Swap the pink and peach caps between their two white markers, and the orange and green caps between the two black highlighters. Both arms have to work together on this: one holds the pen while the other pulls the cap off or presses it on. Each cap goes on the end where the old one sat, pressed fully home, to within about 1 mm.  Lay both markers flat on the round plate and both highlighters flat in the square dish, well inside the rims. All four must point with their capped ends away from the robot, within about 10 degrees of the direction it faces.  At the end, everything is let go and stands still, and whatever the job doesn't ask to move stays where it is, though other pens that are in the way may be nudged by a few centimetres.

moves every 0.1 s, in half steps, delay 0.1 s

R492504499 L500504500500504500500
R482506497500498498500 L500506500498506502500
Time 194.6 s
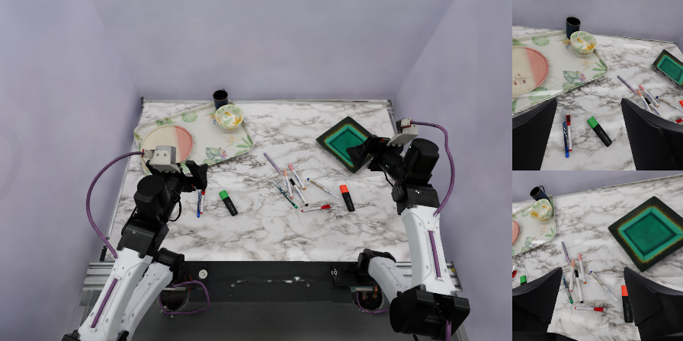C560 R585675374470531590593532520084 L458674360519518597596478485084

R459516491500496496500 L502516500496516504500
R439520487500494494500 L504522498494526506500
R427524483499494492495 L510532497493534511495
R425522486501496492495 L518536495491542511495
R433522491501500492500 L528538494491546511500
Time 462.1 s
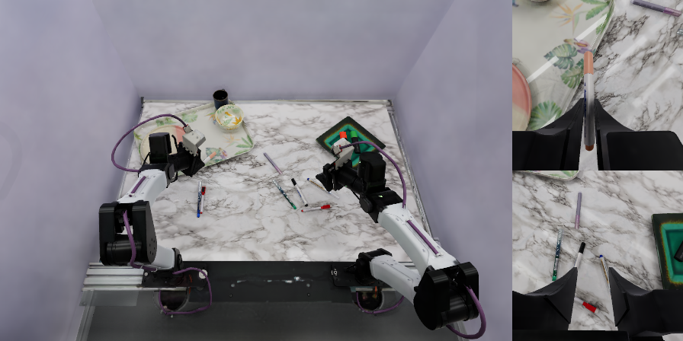C560 R562701370448544573581498558042 L455717389551557564579498439013

R552490524505542508506 L424474586512458499490
R548492521504538506500 L432472581512462499490
R544488521506536506500 L426474584512460499490
R540486519508532505500 L422474584512458499490
R533486518506528506500 L428474580514462501490
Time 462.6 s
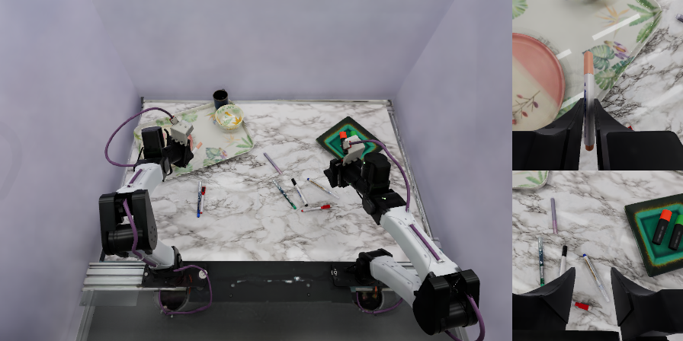C560 R569700373462544582590498543048 L445717397537558573590499455013

R527486516509524507500 L422474582514458501490
R521484514509520507500 L418474582514456501490
R517484513509514507500 L426472578514460501490
R511484511508510505500 L420478580514458501490
R507484510508508505500 L416484580514456501490
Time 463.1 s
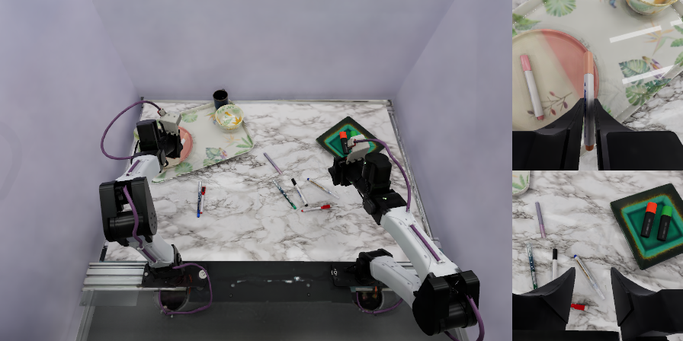C560 R573700374471544585594498533048 L433717406519559579597500476013

R503484508508506505500 L420500578514458501490
R501484508508504505500 L425516572514462501490
R501484508508504505500 L444534556514470501490
R499484508508504505500 L458538549516480501490
R498488506508502503500 L469522542518486501490
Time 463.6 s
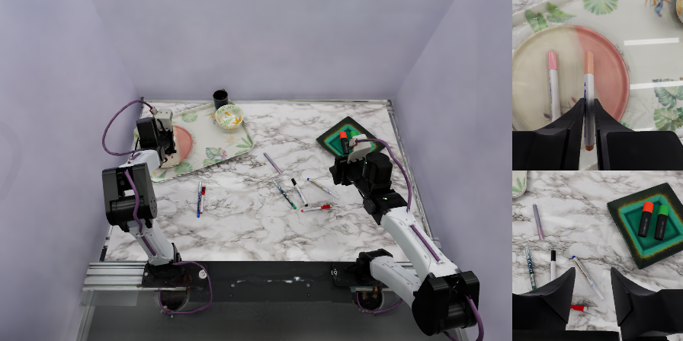C560 R574699375472542586595499531048 L422726414502560580600501496013

R500494504506502504500 L476522534518490501490
L480522528516492501490
R500508498 L482522525514494501490
R500514496 L484522523514494499490
R500512496 L486510521512494499490
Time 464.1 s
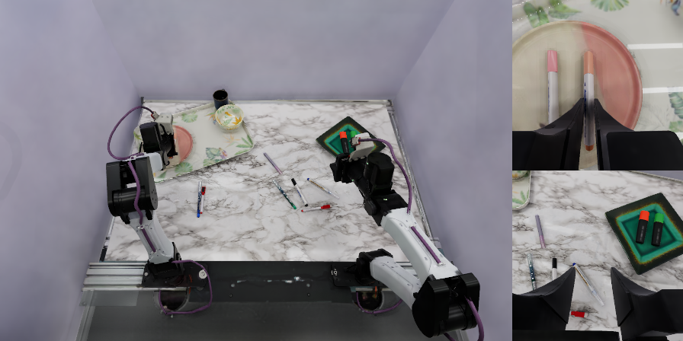C560 R574697376473538588595500530048 L421732415501559581600502498013

R500510496 L484506521514494499490
R500506498 L486506521512494499490
L485510519512494499490
L485516517510494499490
L485514515510496499490
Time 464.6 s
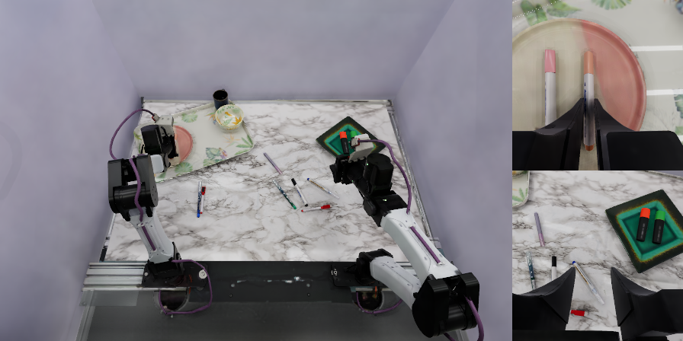C560 R574698375473539588595500530048 L421734416500557582600502498013

L487514513508496499490
L487516511506496500490
L489516509504496498490
L488516507
L488516505
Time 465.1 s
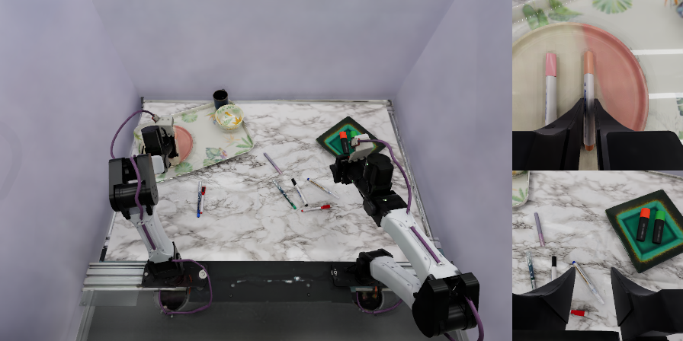C560 R574698375473539588595500530048 L420734417500555584600502499013

L488514505
L488516505
L488516505
L490514505
L494512500
L500512496
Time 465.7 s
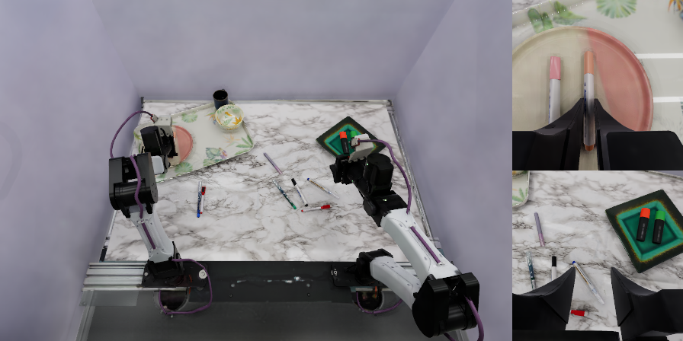C560 R574698375473539588595500530048 L419734419499552585600502500013

L500512496
L502512494
L502512494
L502512494
L502512494
L502512494
L502510494
L502510494
L502510494496500500517
L502510494496500500517
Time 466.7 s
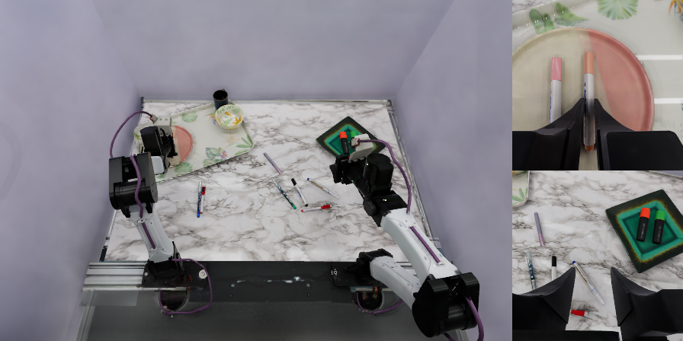C560 R574698375473539588595500530048 L419734419499552585600502501013

L502508494496500500515
L500508494
L499500492
L499492490
L499472486494498500509
L499450484494498500509
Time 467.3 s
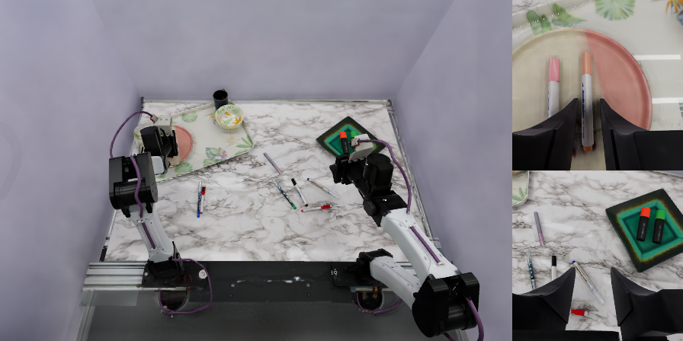C560 R574698375473539588595500530048 L419734419500552586600501499029

L499418480496498502516
L499390482500498502511
L495368492508498503514
L493348511518500505507
L492354527527500506507
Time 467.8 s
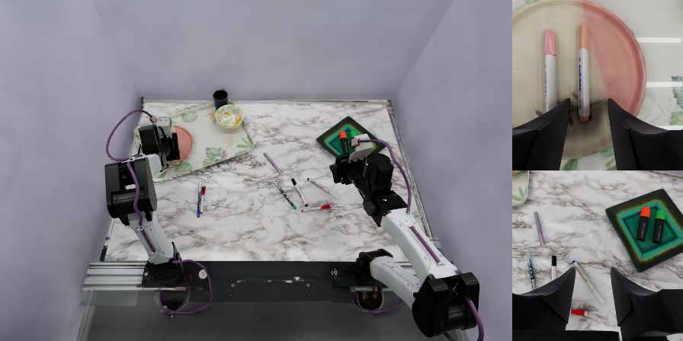C560 R574698375473539588595500530048 L420733410500564577600499501050

L491362535531500508500
L495376534531502508500
L495384536531502508500
L493380541535502507500
L491378547537502509500
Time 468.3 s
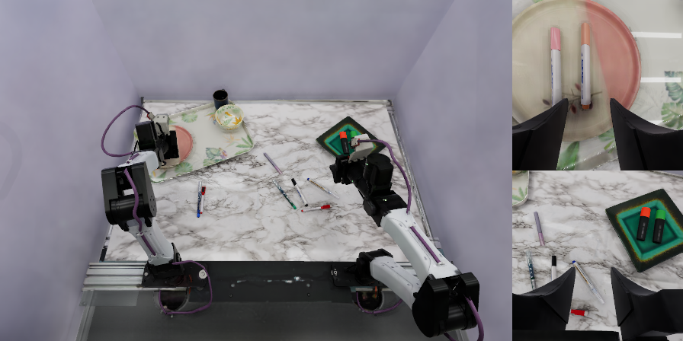C560 R574698375473539588595500530048 L420729408500567574600498502054

L492378549539502509500
L492378549539502509500
L492378549539502509500
L491386547537502509500
L493410537531502508500
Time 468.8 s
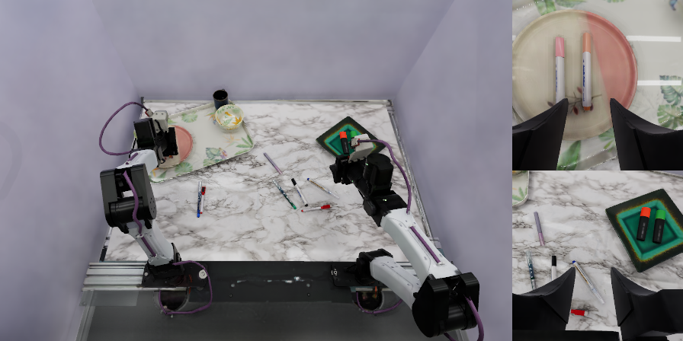C560 R574698375473539588595500530048 L419720411499561579600500501054

L496450524520502504500
L501486512508502501500
L502506504
L502512500
L502512500
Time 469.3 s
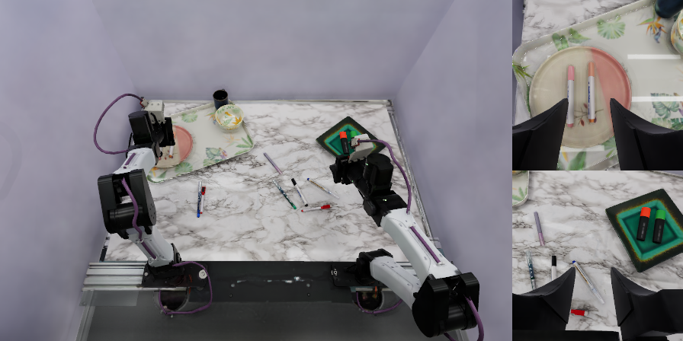C560 R574698375473539588595500530048 L419712415498553585600502501054

L502512498
L504514498
L504514498
L502514498
L502512498
L502512498
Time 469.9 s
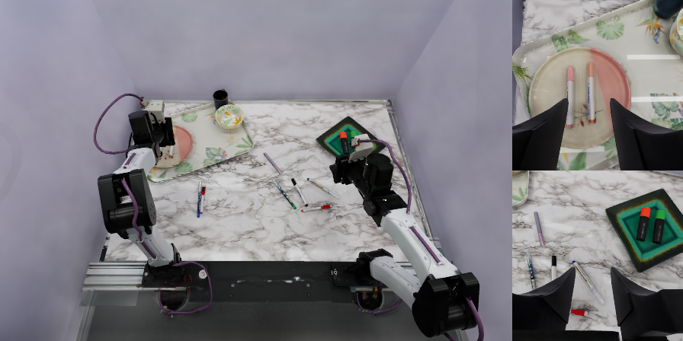C560 R574698375473539588595500530048 L419712415498553585600502501054

L500510498
L500506498
L500504498
hold
hold
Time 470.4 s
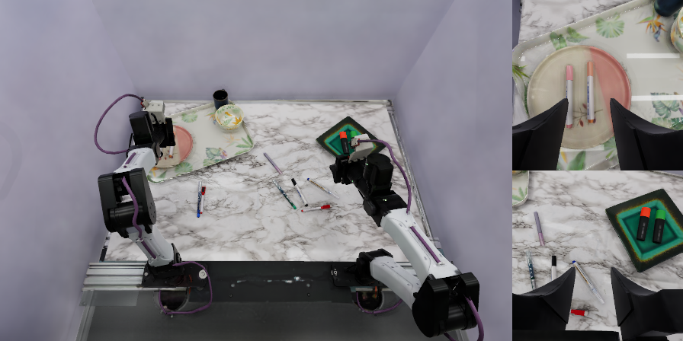C560 R574698375473539588595500530048 L419713415499554584600501500054

hold
hold
hold
hold
hold
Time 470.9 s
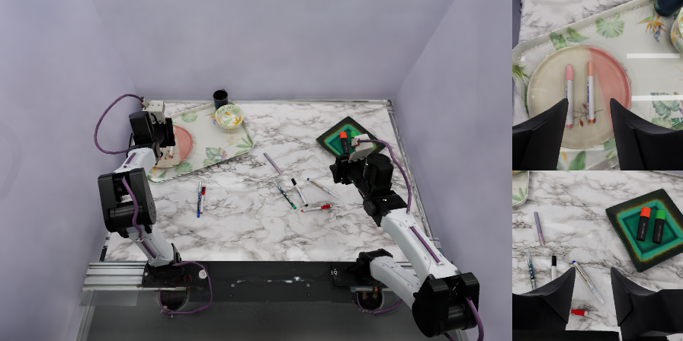C560 R574698375473539588595500530048 L419713415499554584600501501054

hold
hold
hold
hold
hold
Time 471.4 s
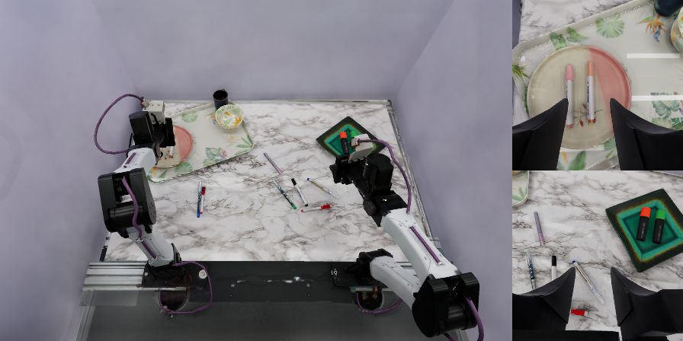C560 R574698375473539588595500530048 L419713415499554584600501501054

done
